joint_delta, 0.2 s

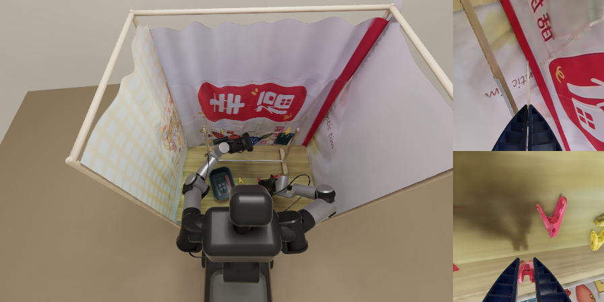R joints -49 -66 81 -106 147 -31 -16, 385 -188 49, 38 29 -88, -16 96 24, 16. L joints -67 19 -35 -52 109 36 -4, 577 -154 343, 39 -89 -23, 90 31 32, 1. Camera -108 45 1456, 47 1 -88, -1 -100 -2

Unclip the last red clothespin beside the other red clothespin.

R509509500514510506501484 L500500500500500500500499
